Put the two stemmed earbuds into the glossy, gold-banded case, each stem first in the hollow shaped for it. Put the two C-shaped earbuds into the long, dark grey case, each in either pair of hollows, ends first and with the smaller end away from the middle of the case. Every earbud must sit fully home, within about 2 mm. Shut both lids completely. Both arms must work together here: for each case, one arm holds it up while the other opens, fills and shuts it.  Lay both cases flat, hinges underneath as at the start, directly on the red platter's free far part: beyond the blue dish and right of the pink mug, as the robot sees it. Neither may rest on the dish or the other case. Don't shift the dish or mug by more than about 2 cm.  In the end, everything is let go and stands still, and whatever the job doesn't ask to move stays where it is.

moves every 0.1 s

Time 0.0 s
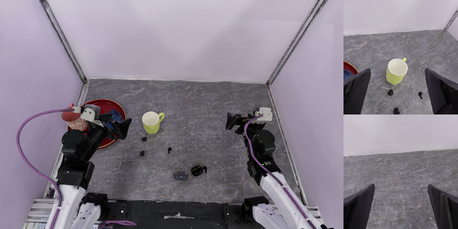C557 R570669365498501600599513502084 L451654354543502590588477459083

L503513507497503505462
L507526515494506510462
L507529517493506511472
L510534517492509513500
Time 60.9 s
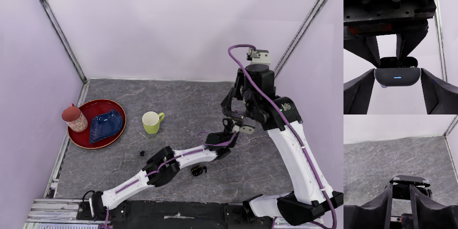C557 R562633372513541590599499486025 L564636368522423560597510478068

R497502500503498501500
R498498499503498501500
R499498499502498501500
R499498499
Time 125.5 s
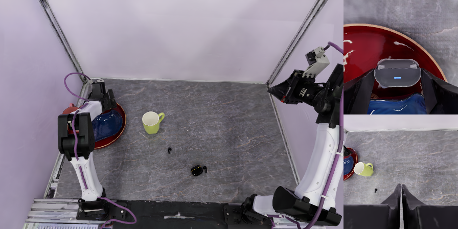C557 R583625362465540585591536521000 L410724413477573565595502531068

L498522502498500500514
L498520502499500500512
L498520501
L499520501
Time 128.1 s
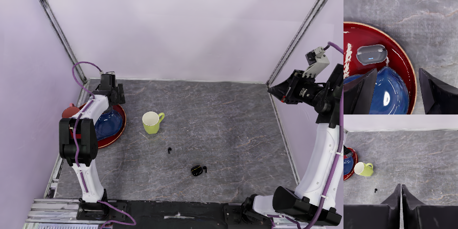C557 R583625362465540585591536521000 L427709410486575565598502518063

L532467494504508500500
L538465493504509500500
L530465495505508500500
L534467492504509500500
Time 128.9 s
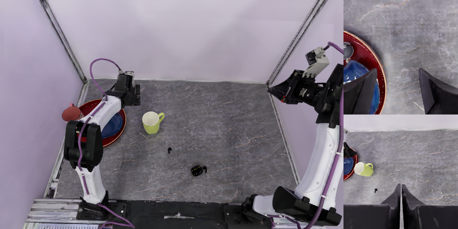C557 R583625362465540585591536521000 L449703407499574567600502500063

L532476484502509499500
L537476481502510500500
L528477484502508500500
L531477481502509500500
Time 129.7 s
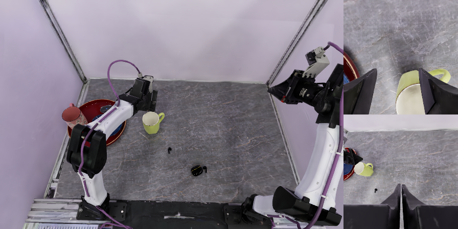C557 R583625362465540585591536521000 L470701398512574566598502481063

L529479478502510499500
L533480474502511499500
L525479480503509499500
L527480476502509499500
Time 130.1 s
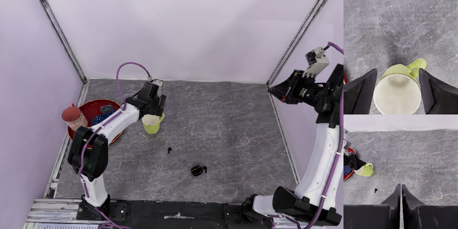C557 R583625362465540585591536521000 L480700391518574565596502471063

L527481475502510499500
L531481472502511499500
L522481477502508499500
L524482474502509498500
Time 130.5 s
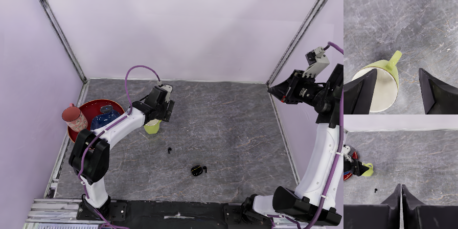C557 R583625362465540585591536521000 L488700385524574563593502462063

L524483472502510498500
L527484468502511498500
L522482476503509498500
L524481474503510498500
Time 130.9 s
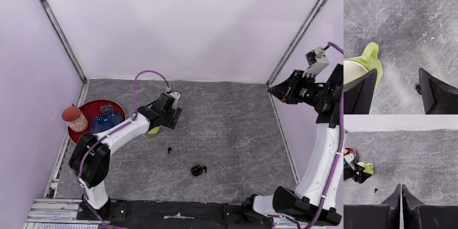C557 R583625362465540585591536521000 L496700377530575559588502453063

L524482473504510497500
L526483469504511497500
L520482476504509497500
L523481475504510496500
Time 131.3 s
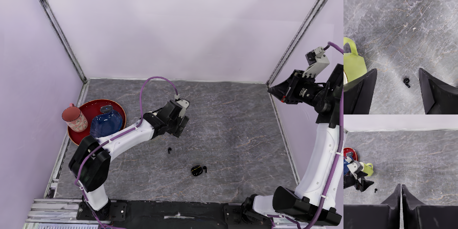C557 R583625362465540585591536521000 L505701367536575555582502443063

L523482474504510496500
L525484468504511496500
L520482475504509496500
L520482473504510496500
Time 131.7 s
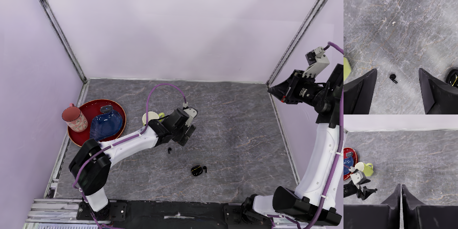C557 R583625362465540585591536521000 L511702358541576551576502435063

L519483472504510496500
L521485466503511496500
L518484473503509496500
L518485472503510495500
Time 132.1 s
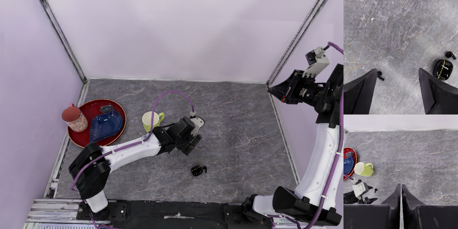C557 R583625362465540585591536521000 L517703348547576546568502427063

L517486471503510495500
L517488464503511495500
L516485472503509495500
L516485470503510495500
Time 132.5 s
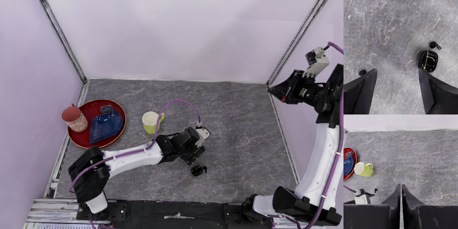C557 R583625362465540585591536521000 L521705338551576541561502421063

L515486470503510494500
L515490464503512495500
L512488471503509495500
L513494477502508495500
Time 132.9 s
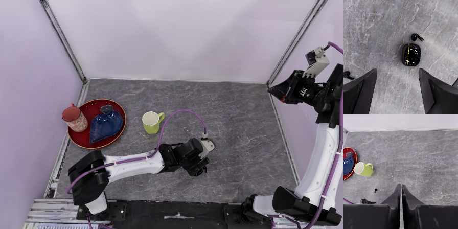C557 R583625362465540585591536521000 L525708327556576535551502414063

L511500486502506494500
L510505489502505495500
L509502491502504495500
L510503495502503495500
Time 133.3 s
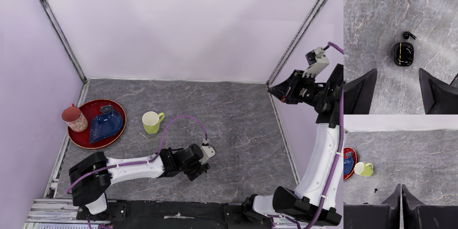C557 R583625362465540585591536521000 L526711323559574533548501412063

L509505499502502496500
L507509501501501497500
L506509501
L505506501
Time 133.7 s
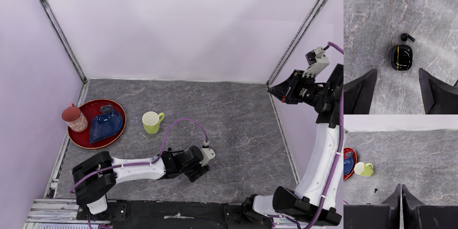C557 R583625362465540585591536521000 L527715323559573533547501412063

L505504501
L505504502
L505505502
L504504501
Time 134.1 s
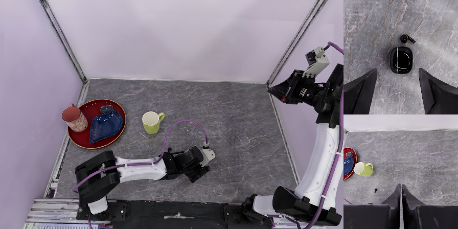C557 R583625362465540585591536521000 L528717324560573533547501412063

L503501500
L503497500
L503496500
L502496500
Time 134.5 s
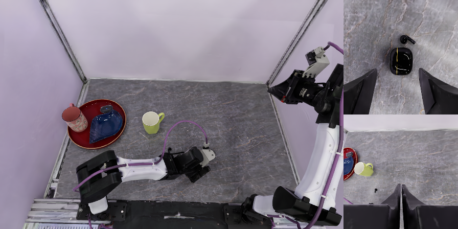C557 R583625362465540585591536521000 L528718324560572533547501412063

L502496500
L501497500
L501497500
L501497500
L501497500
L501497500
L500497501
L500497501
L500498500
L501498500
L501497500
L500498501
L500498500
L500498500
L501498500
L500498501
L500498500
L500498500
L501498500
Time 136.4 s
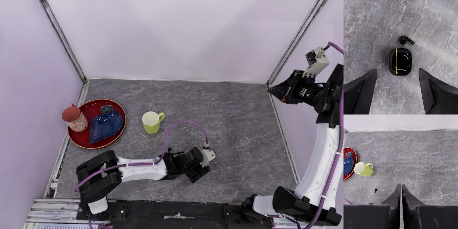C557 R583625362465540585591536521000 L529717324561572533546501411063

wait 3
L503503500
L506506501500502500500
L509510501
L510514502500503500500
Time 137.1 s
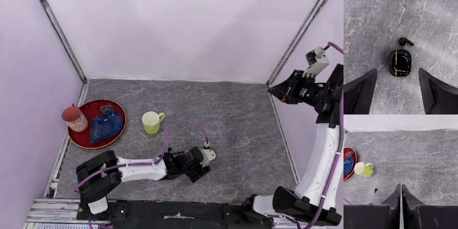C557 R583625362465540585591536521000 L529717324562571533546501411063

L509514501
L507514501
L505514500
L505515501
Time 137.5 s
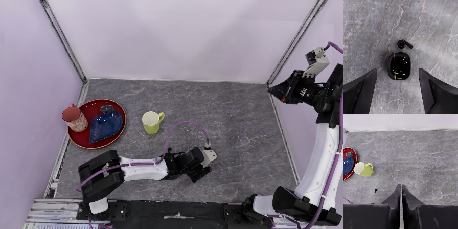C557 R583625362465540585591536521000 L531718324563570532545501410063

L504518501
L503521500
L502522499499501503500
L501523499499501503500
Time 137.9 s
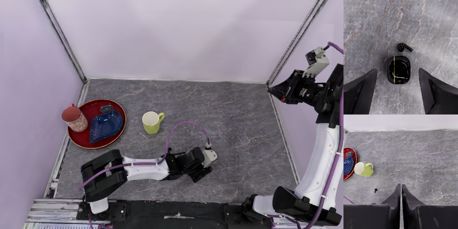C557 R583625362465540585591536521000 L532719324564570532544501410063

L500525499499501503500
L499526499499501503500
L498526499498500504500
L496527498498500504500
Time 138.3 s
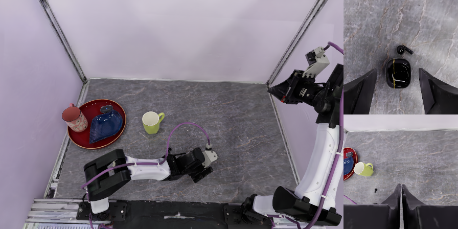C557 R583625362465540585591536521000 L533722325564569532544501410063

L496527498498500504500
L496526497498500504500
L496524497498500504500
L496522497498500504500
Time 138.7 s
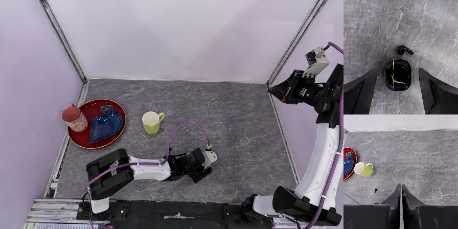C557 R583625362465540585591536521000 L533723325564569532544501410063

L495520498498500504500
L495520497498500504500
L495520497498500504500
L494520497498500504500
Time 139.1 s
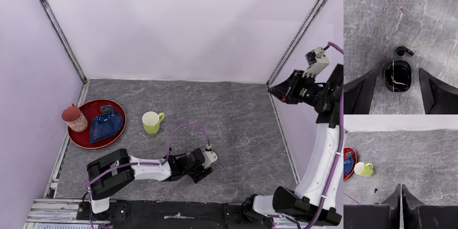C557 R583625362465540585591536521000 L533725325564569532544501410063

L494518497498500504500
L496511498499500503500
L500503500500500501460
L501499500500500500460
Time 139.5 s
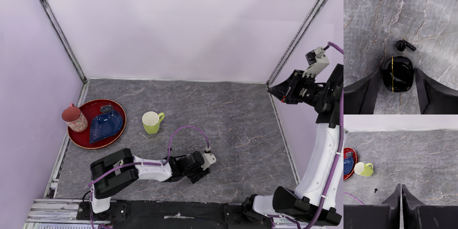C557 R583625362465540585591536521000 L532728324562572531544501410048

L501499500500500500471
L500499501500500500478
L500499501500500500478
L500499501500500500478
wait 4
L495494503500502500490
L488489506500504500490
L476489512500507500490
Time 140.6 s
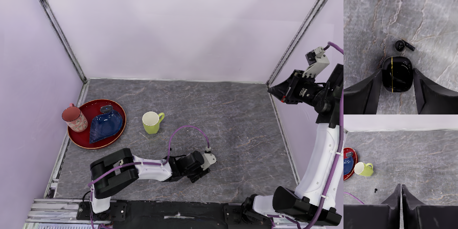C557 R583625362465540585591536521000 L531728324563572530542501409045

L464490518500509500490
L468490515500507499490
L472491512501508499490
L479491507501510498490
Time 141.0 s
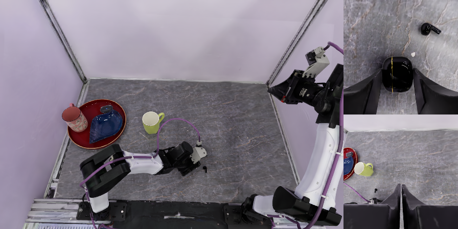C557 R583625362465540585591536521000 L522728331563573526538501407045

L479491506500510498490
L480490508500508498490
L484491506501507498490
L487494502501507498490
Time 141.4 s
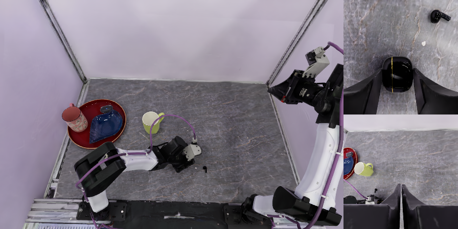C557 R583625362465540585591536521000 L517728334564573522532501405045

L488495500500506498490
L489495502500505498490
L489494503500504498490
L491494501500503498490
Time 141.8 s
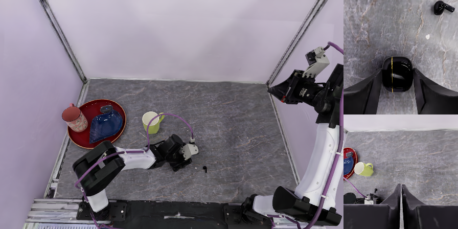C557 R583625362465540585591536521000 L514729335566573520528501404045

L493495499
L495496498
L495498498
L495499498
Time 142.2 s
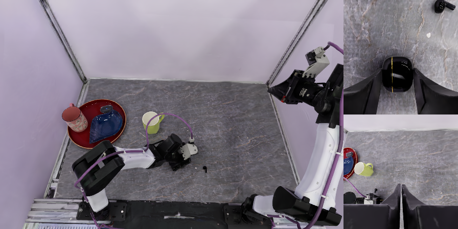C557 R583625362465540585591536521000 L514729335566573519527501404045

L495499498
L495499498
L495499498
L495499498
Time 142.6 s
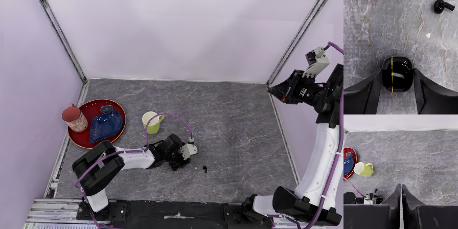C557 R583625362465540585591536521000 L514729335567572519527501404045

L495499498500500500518
L496499498500500500518
L497499499500500500516
hold
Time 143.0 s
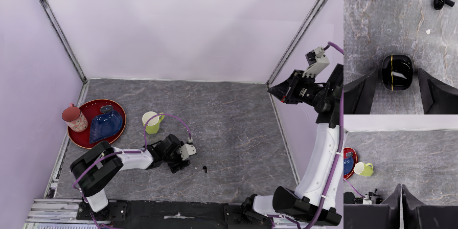C557 R583625362465540585591536521000 L513729335567572519527500404061

hold
hold
hold
hold
hold
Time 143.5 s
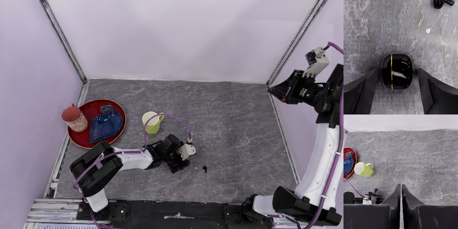C557 R583625362465540585591536521000 L512729335567572519527500404061

hold
L501498501
L501498501
L501498501
L502498501
L502499501
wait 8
L500490500
L499482500
L498473500
L499466501
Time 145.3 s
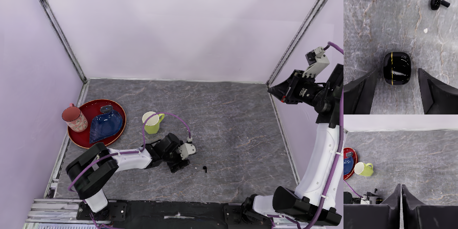C557 R583625362465540585591536521000 L512726334567572519527500404061

L496459500
L492456497
L489463494495494505500
L488471492492488508500
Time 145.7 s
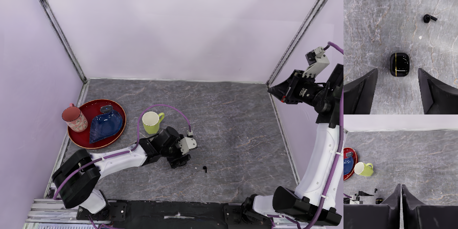C557 R583625362465540585591536521000 L512709335569570521528501404061

L487489491489481511500
L485503490487476514500
L486511489488472514513
L487511492489470514513
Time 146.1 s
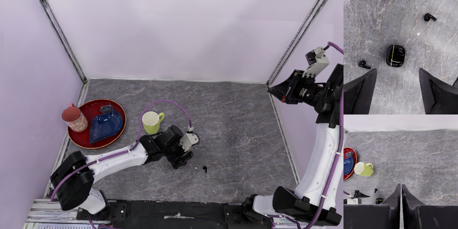C557 R583625362465540585591536521000 L510706333560576524542496409064

L488513495491468514510
L488516497492467514500
L488517497494467515500
L488517498495467514500
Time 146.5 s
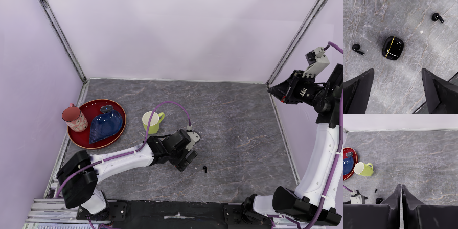C557 R583625362465540585591536521000 L510708330543584532566495425072

L488515498497466514500
L487514499498466513500
L486514499499466514500
L486513499500466514500
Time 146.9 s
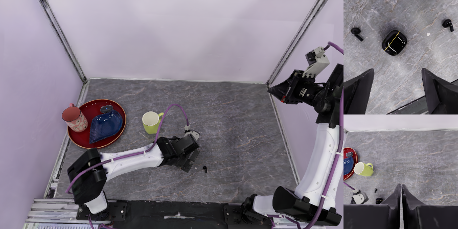C557 R583625362465540585591536521000 L510709329529588538582498443072

L487511501505466512500
L487508501509467511500
L487505502513468509500
L489501505517469508500
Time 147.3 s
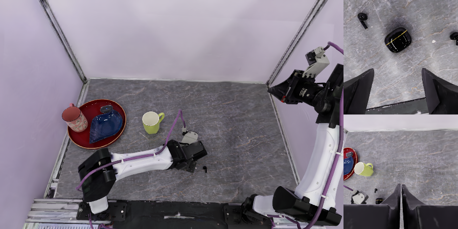C557 R583625362465540585591536521000 L510710328510588547595505470072

L491500508520470507500
L491499510522471507500
L491498511524472506500
L490496512525473505500
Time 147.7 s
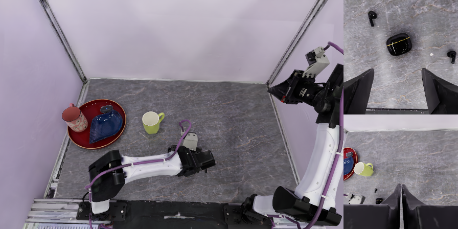C557 R583625362465540585591536521000 L512710328497580560600508494072

L491495512527475504500
L491494513529476504500
L493496514530479503500
L494498515532481502500
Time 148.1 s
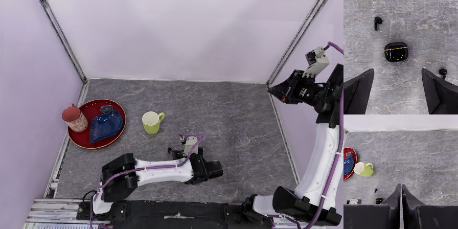C557 R583625362465540585591536521000 L514709329487569571599504514072

L491504515526486503500
L489507515520491504500
L489507514514495505500
L489507512511498506500
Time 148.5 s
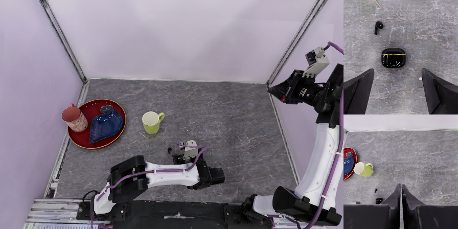C557 R583625362465540585591536521000 L515712331480559579597498526072

L489510511510499507500
L488514510509500508500
L487515510508499508500
L487515510508499508500
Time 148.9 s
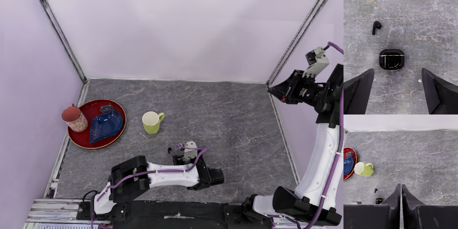C557 R583625362465540585591536521000 L515714331481557580597496526072

L487512510508499508500
L486509510507500509500
L486507509507500509500
L486505509507500509500
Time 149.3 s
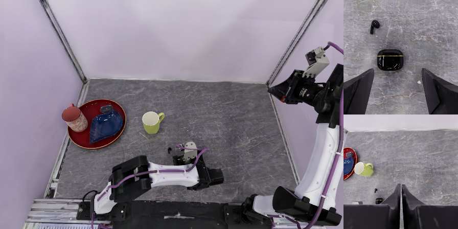C557 R583625362465540585591536521000 L515715332481557580596495526072

L485505508507500509500
L485505508507500510500
L486504507506500509500
L491501506505500507500
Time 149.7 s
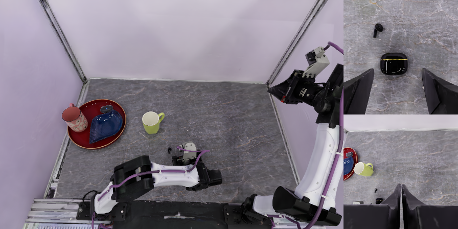C557 R583625362465540585591536521000 L513717333478553582597499526072

L493498504504500505500
L496496502502500502500
L498497501
hold
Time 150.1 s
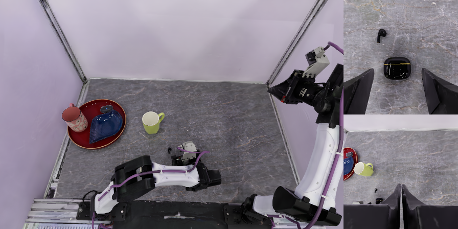C557 R583625362465540585591536521000 L512717334477550583597502526072

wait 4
L500503500
L499507502
L499510504
L501511505
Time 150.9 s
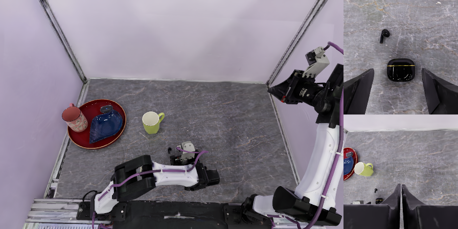C557 R583625362465540585591536521000 L510718334475550583596503527072

L504508504
L506505502
L506506501
L506508500
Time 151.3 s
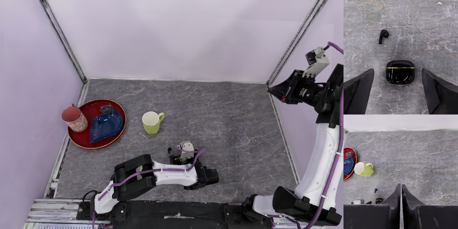C557 R583625362465540585591536521000 L510720336476550583596501527072

L505510500
L504512501
L504514501
L503515501
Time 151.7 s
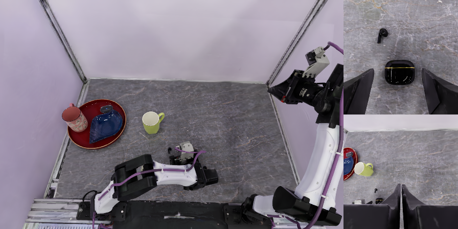C557 R583625362465540585591536521000 L510721336476550583596501527072

L504515501
L504515500
L504513500
L504514500
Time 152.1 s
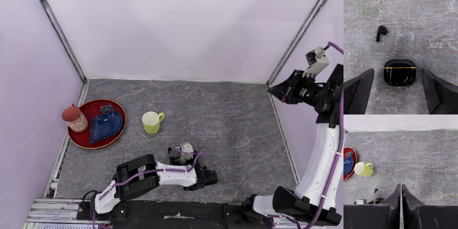C557 R583625362465540585591536521000 L510724336476550583596501527072

L504514501
L504513501
L504511500
L504508500
